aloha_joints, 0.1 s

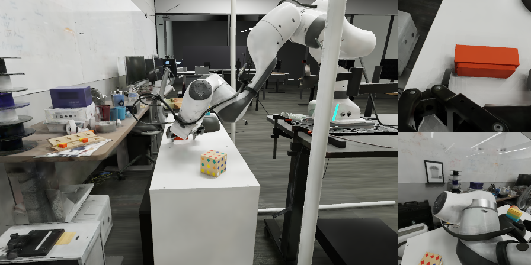R joints 42 68 -24 -72 -28 121 -59, 690 149 6, 20 -71 -68, -96 -29 2, 89. Camera 641 1076 321, -2 -95 -30, -100 2 1
[0.729, 1.185, -0.411, -1.265, -0.492, 2.120, -1.035, 1.00]

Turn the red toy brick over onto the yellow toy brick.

[0.739, 1.202, -0.438, -1.236, -0.495, 2.080, -1.006, 1.00]
